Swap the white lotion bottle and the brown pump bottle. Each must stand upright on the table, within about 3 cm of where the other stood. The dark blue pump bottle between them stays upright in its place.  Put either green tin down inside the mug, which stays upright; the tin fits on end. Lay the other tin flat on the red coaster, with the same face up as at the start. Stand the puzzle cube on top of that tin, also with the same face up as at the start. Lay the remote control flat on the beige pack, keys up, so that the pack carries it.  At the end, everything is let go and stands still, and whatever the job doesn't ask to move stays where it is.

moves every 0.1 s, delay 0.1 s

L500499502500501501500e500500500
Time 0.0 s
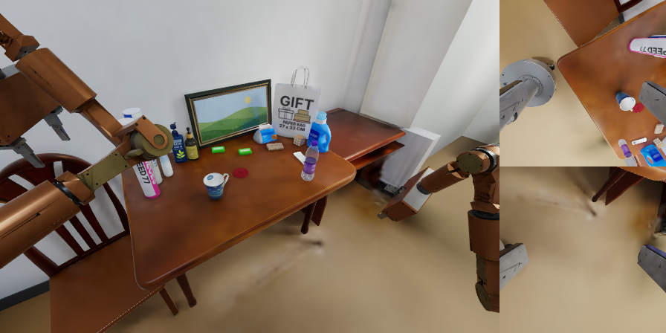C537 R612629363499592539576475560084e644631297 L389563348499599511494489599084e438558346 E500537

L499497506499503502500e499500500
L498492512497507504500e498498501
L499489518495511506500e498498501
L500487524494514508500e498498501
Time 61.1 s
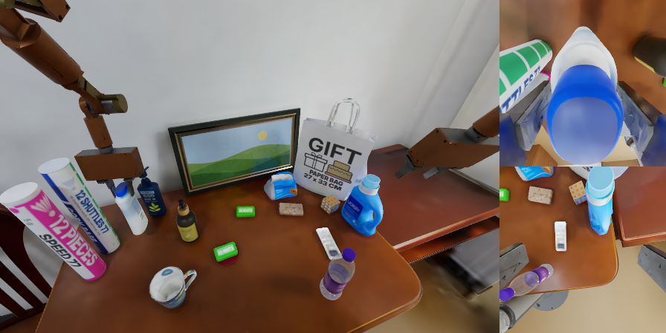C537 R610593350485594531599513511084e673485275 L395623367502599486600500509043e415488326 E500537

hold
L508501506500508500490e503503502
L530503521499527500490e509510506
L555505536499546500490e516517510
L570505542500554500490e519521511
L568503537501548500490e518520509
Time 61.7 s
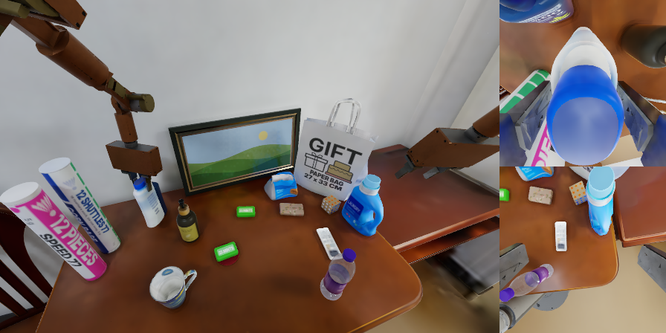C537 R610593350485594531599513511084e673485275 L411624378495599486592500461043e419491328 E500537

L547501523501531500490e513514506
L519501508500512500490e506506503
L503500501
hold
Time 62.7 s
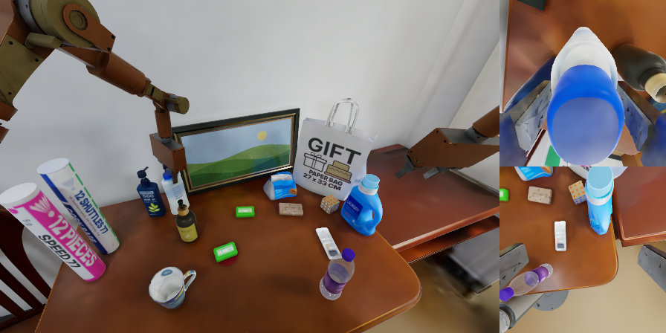C537 R610593350485594531599513511084e673485275 L424630394491599491571500429043e421503335 E500537

L486516512e491520511
L497504502
hold
hold
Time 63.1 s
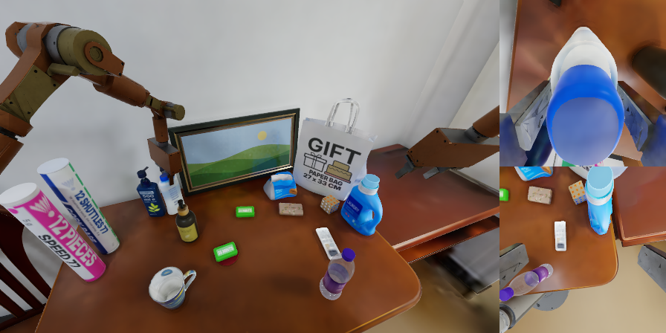C537 R610593350485594531599513511084e673485275 L418637399490599490571500430043e417513340 E500537

hold
L500501500
L499503500
L500503500
L500503500
L500502500
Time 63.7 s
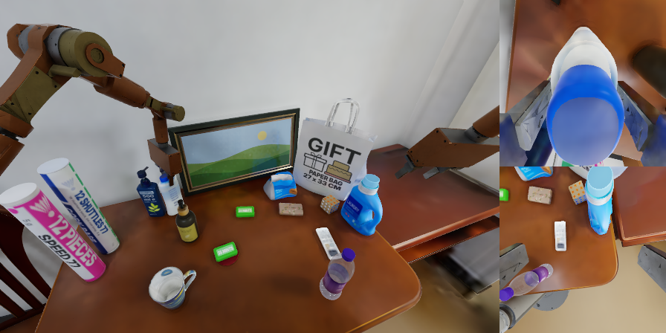C537 R610593350485594531599513511084e673485275 L418637399490599490571500430043e417513341 E500537

L500502500
hold
L500502500
L500503500
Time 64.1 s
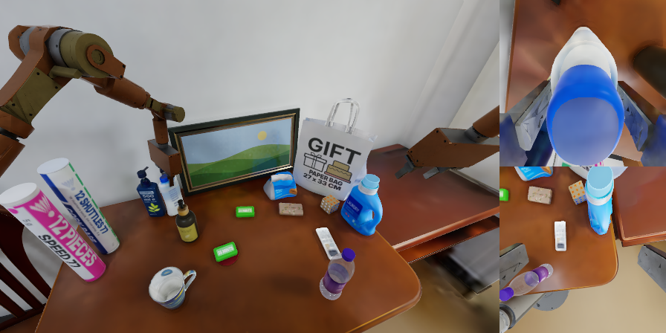C537 R610593350485594531599513511084e673485275 L417638399490599490571500430043e417514341 E500537

L500503500
L500503500
L500502500
L500502500
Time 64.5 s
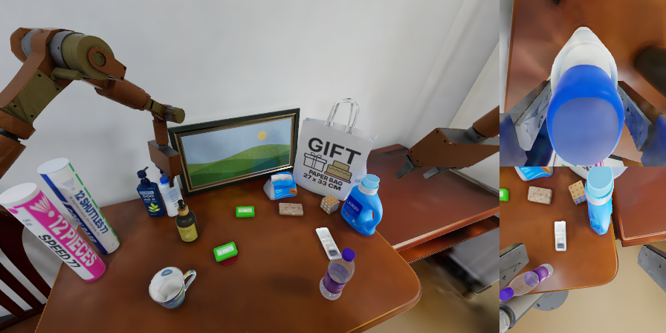C537 R610593350485594531599513511084e673485275 L417639399490599489571500430043e417514341 E500537

L501502500
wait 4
L500501500500500500523
L500500500500500500523
L500500500500500500509
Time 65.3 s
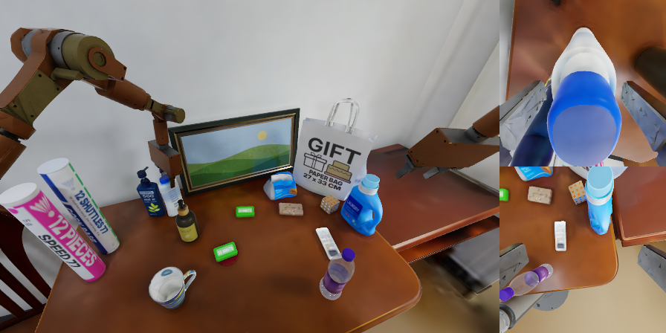C537 R610593350485594531599513511084e673485275 L418639400490599490571500430065e417514341 E500537

hold
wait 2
L500486500
L500472500
L500467500
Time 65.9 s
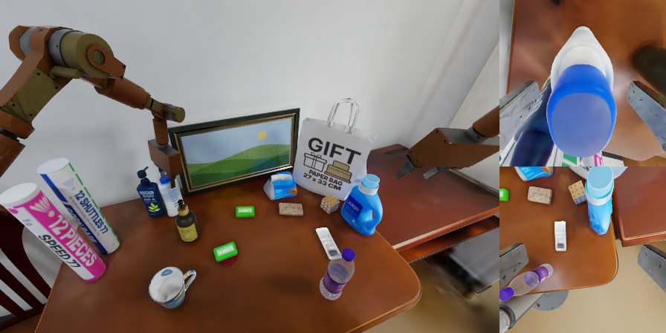C537 R610593350485594531599513511084e673485275 L418634400490599490571500430065e417511340 E500537

L500468501
L502465489
L504463478
L505461476
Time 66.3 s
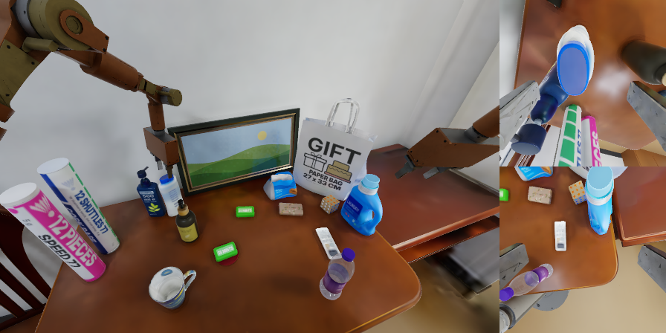C537 R610593350485594531599513511084e673485275 L419622396490599489571499429065e416501335 E500537

L505460476
L505461475
L505462476
L503477487
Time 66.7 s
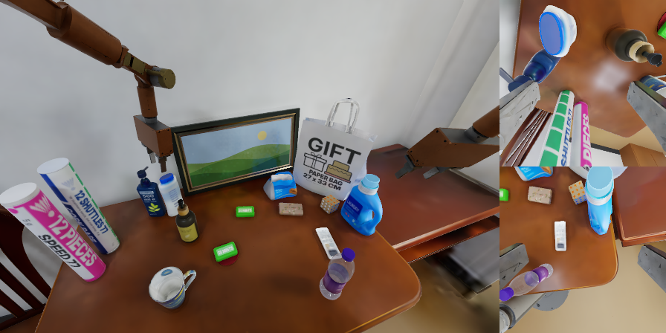C537 R610593350485594531599513511084e673485275 L420606385490599490571500429065e417487325 E500537

L501493497
hold
hold
L513515493499507502500e511504501
L539548473498524504500e535515501
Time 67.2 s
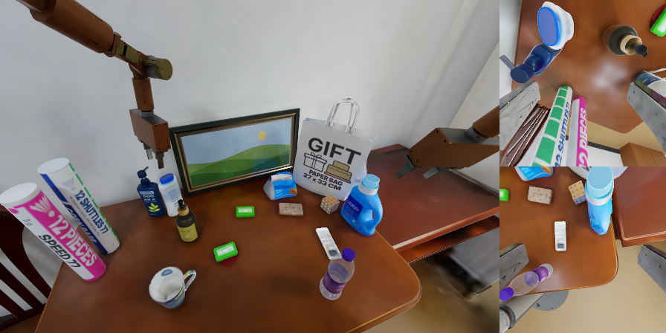C537 R610592350485594531599513511084e673485275 L421603383490599490570500428065e419483321 E500537

L555572452497535505500e551522499
L544561453496529504500e543521498
L517524479498513502500e518509499
L502505495
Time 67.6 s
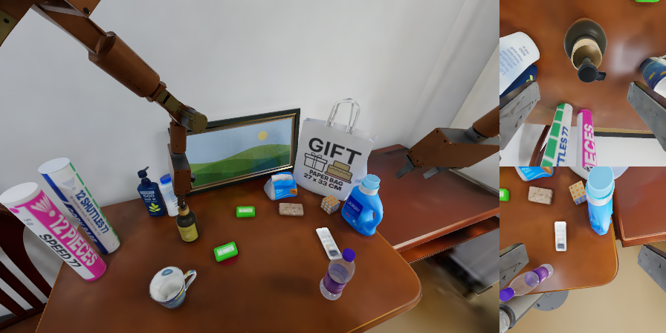C537 R610592350485594531599513511084e673485275 L439627366480598492536499407065e434490321 E500537

hold
hold
hold
L500504500500499500505
L499507499500500500505
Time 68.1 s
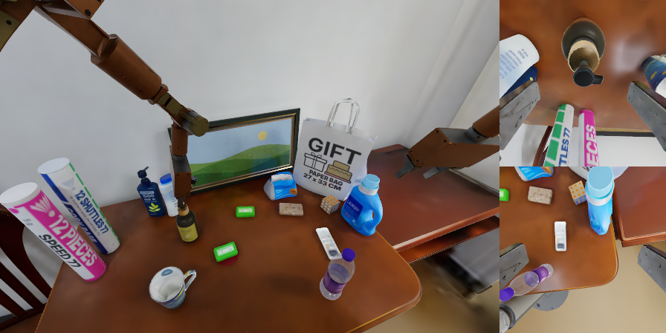C537 R610592350485594531599513511084e673485275 L439627366480598492536500407068e434491321 E500537

L499511499
L500513499e493507509
L500513499e491508510
L500511500
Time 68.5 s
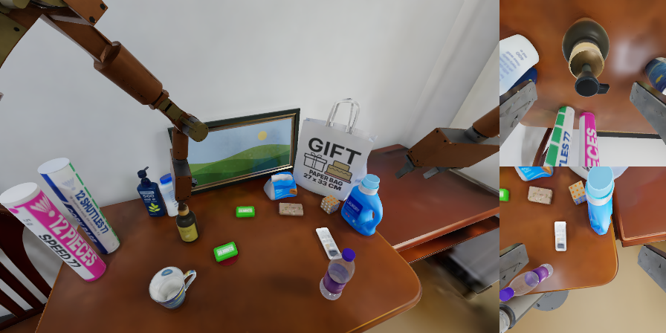C537 R610592350485594531599513511084e673485275 L438631367480598493536501407070e434493323 E500537

L500510500
L500509500
L499507500
L499507500e493504507
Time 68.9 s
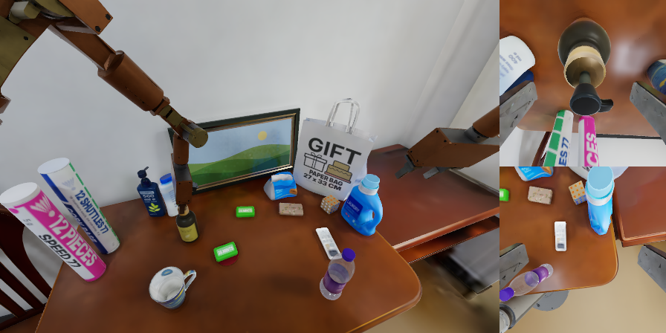C537 R610592350485594531599513511084e673485275 L438635366480598492536500407070e433495325 E500537

L500507499e491504507
L500507499
L500505500
L500505500
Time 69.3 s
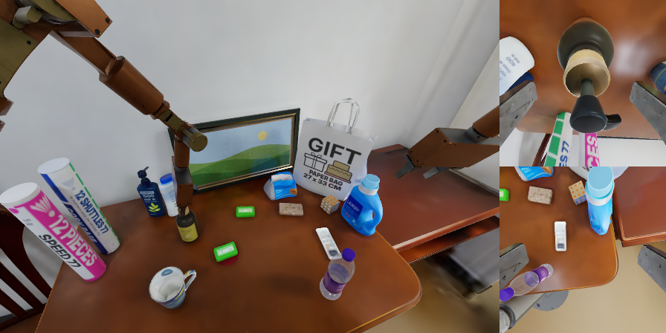C537 R610592350485594531599513511084e673485275 L438637366480598493536500407070e431497327 E500537

L500505500
L500505500e493503505
L500504500e492503506
L500503500
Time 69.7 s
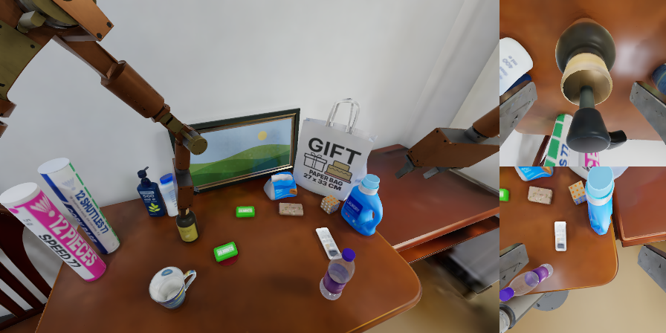C537 R610592350485594531599513511084e673485275 L438639367480598493536501407070e431498329 E500537

L500503500
L500503500
L500503499
L500502499
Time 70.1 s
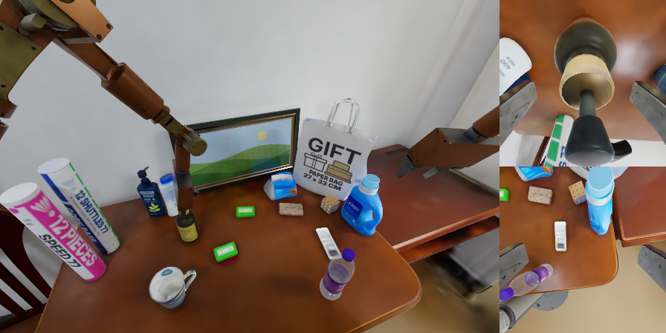C537 R610592350485594531599513511084e673485275 L438640366480598493536500407070e430499330 E500537

L500502500e492502504
L500503500e491503505
L500503500
L500503500
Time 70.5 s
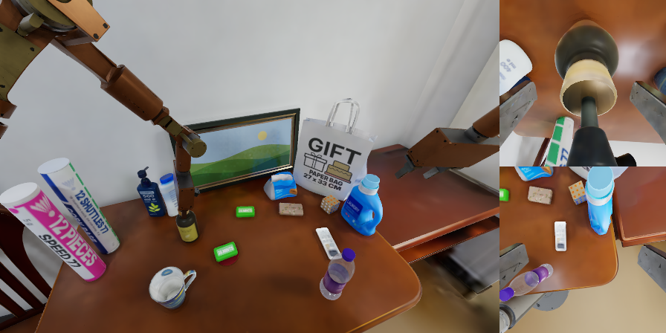C537 R610592350485594531599513511084e673485275 L439642367480598493536501407070e428500331 E500537

L500502500
L499502500
L499503500
L500502500
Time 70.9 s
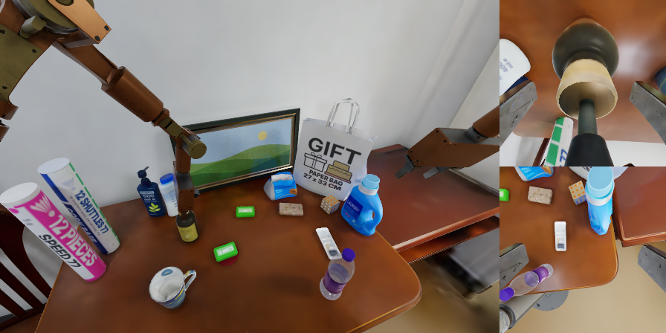C537 R610592350485594531599513511084e673485275 L438643366480598493536500407070e428501331 E500537

Le495501503
Le494501503
hold
hold
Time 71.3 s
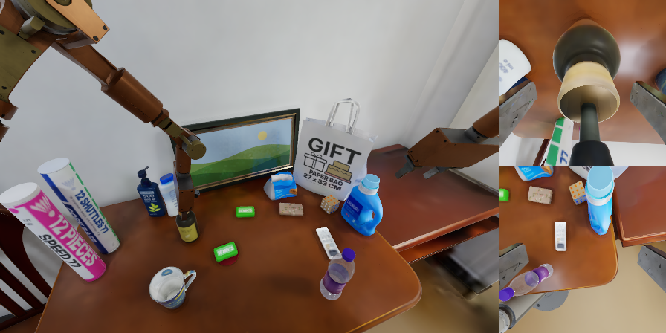C537 R610592350485594531599513511084e673485275 L438643367480598493536501407070e427501332 E500537

hold
L500500500500500500460
L500500500500500500460
L500500500500499500473
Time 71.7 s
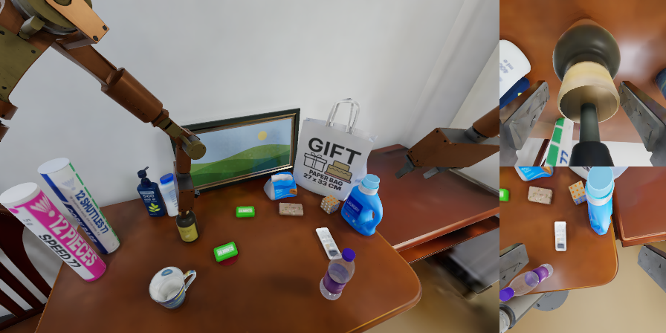C537 R610592350485594531599513511084e673485275 L438643367480598493536501407036e427501332 E500537

L500500500500500500488
L500500500500500500490
L500500500500500500490
L500500500500500500490
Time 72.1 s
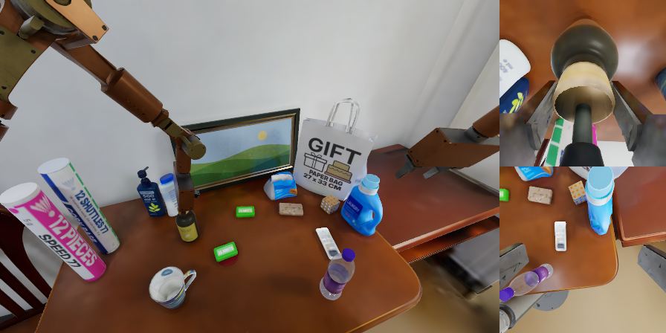C537 R610592350485594531599513511084e673485275 L438643367480598493536501407035e426500332 E500537

L500478500
L499455499
L491453502
L482462505
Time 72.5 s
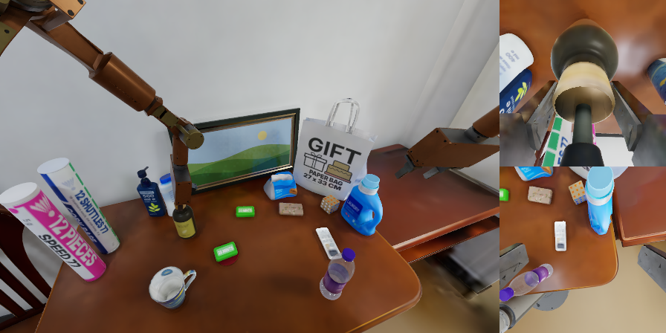C537 R610593350485594531599513511084e673485275 L438630366481598492536500407035e422493329 E500537

L478467504
L478466504
L487480502
L497494501
